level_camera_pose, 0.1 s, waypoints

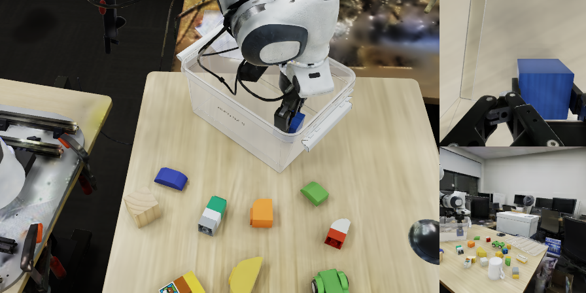R 153 773 658, -2 100 1, 51 0 86, 52. Camera 817, 0 79 61, 100 0 0
R538693415498600501551500586052

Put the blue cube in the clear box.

R540694415500600500552500586012
